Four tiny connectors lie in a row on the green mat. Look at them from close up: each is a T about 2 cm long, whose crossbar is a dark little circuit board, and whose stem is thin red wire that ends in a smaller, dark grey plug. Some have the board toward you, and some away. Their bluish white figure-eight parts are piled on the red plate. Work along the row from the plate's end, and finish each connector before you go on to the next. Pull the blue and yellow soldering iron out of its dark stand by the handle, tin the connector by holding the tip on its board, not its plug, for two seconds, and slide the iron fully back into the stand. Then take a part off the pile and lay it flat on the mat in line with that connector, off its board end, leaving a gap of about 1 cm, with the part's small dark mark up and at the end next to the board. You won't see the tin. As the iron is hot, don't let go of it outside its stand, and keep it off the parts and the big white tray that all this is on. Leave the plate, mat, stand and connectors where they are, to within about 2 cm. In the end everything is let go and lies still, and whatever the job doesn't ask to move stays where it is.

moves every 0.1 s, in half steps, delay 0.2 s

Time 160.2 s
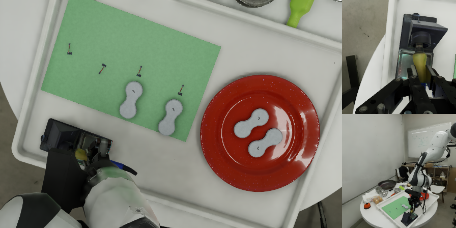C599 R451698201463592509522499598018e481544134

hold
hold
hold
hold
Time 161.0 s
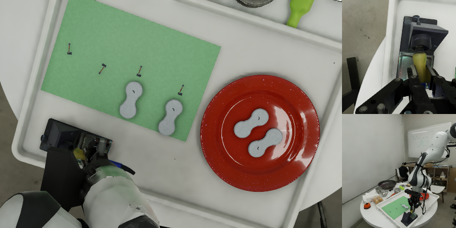C599 R450699201462592509523500597018e481545135

hold
R500498500500498500537
R502498499500498500537
R502498499500498500536
R502500499500500500527
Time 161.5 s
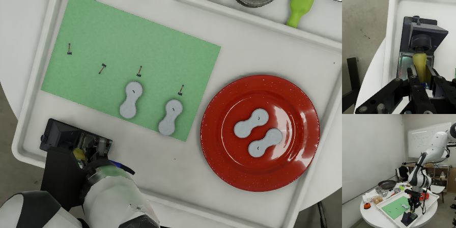C599 R450698201462592509523500597023e481545135

R504500499500500500518
R504500499500500500510
hold
hold
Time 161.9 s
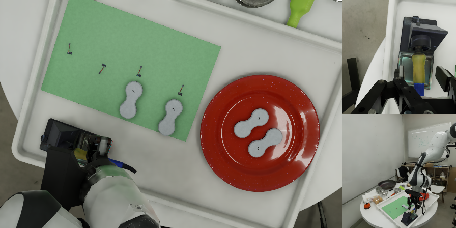C599 R450698201462592509523500597054e481545135

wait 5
R503488497
R509478495
R525448493501498497500
R541420490
R583416489499486492500
R617420488496478489500
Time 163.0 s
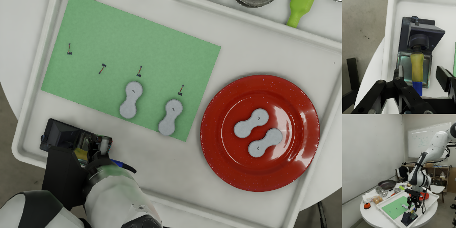C599 R451697202461592509522500598055e482544134

R645448488496470482500
R659476492494466479500
R659498494496462478500
R656508501496456478500
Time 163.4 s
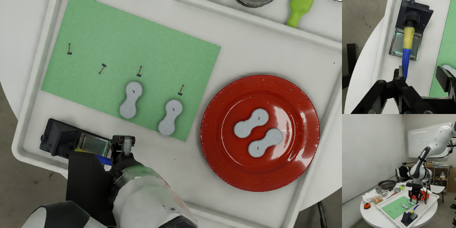C599 R467687203465594505510498600055e485537128

R653512513501454478500
R654516521501454478500
R656522525503454478500
R656526527503454478500
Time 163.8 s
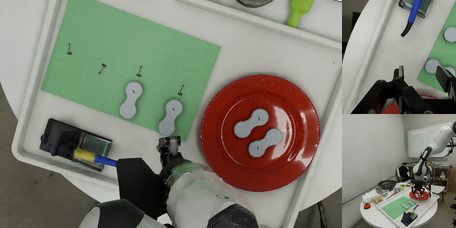C599 R492687201475597498489499599055e490537128

R657528529505454479500
R658526530505452479500
R656524531507454478500
R655524534509454478500
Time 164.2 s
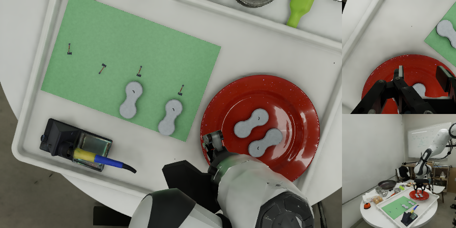C599 R515690203486599496467499594055e495541131

R635534532510460481500
R618544532509464484500
R580556528506474487500
R551564529505482490500
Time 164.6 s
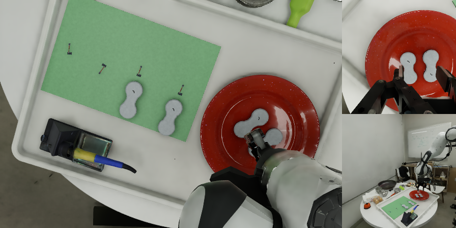C599 R536692205494600498448499585055e501545134

R525558527504490492500
R509546526504492494500
R505530526504494494500
R505516526504496494500
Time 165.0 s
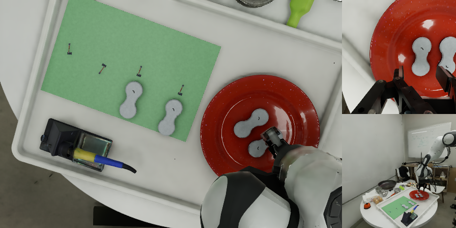C599 R544700205497600498441500581055e505551137

R506508523505498496500
R507504521505498496500
R507504519505498496500
R505506519505498496500
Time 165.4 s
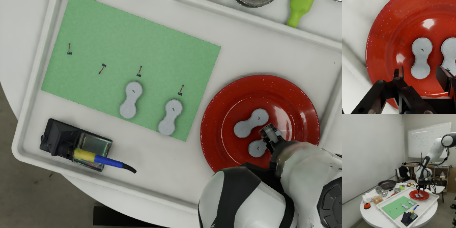C599 R544703206498600498441500581055e505554138

R505508519505498496500
R504508516
R504508511
R505504507
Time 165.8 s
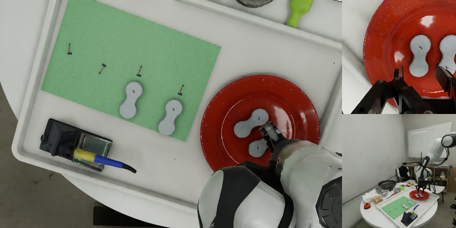C599 R544703207499600500441500580055e505554139

R504502505
R504502505
R504500505
R501502504
R501502504
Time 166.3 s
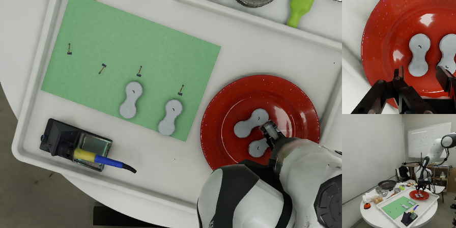C599 R545704208499600500440500580055e505555139

hold
hold
hold
hold
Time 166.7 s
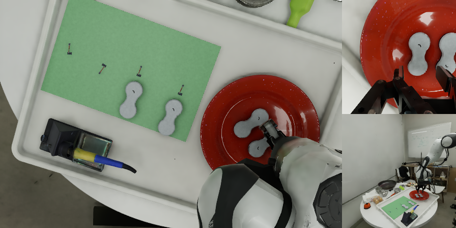C599 R545704208500600500440500580055e506555139

hold
R497508499498500501490
R497514497498502501490
R497516497498502501493
R497518497
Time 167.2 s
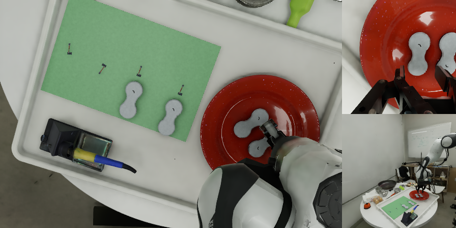C599 R545704208500600500440500580048e506555139

R497518499
R497518499
R498514501
R498512501
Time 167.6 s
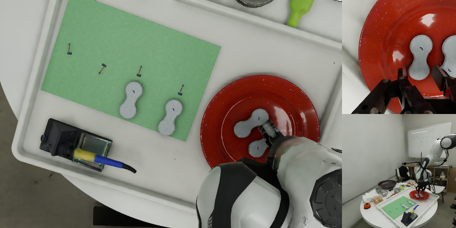C599 R544707208499600499439500580045e506557140

R501512502
R501510502
R501508502
R499506503
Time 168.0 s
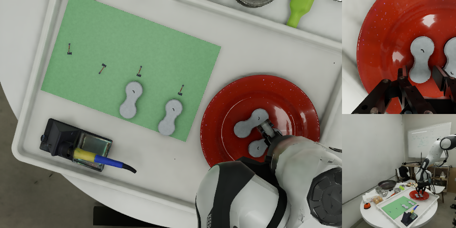C599 R544709207500600499439500580045e506558141

hold
hold
hold
hold
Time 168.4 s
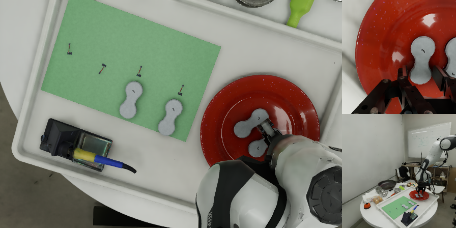C599 R544710208500600499440500580045e506559141

hold
R500500500500502500460
R500500500500500500460
R500500500500500500460
R499500498500500500466
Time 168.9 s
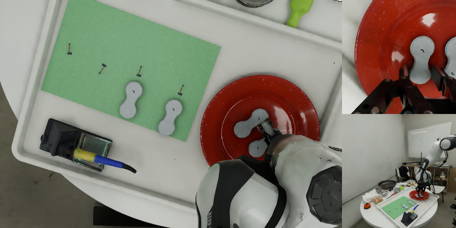C599 R544710208500600499440500580038e506559141

R499500498500500500466
R499500498500500500466
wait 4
R499488498
R499476498
R499444498
R497410499
R472386512500498500490
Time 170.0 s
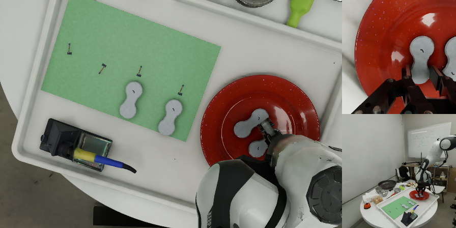C599 R544709208500600500440500580034e506558141

R444372520498494501490
R402400535496490499490
R376434545494486500490
R365468551493484498490
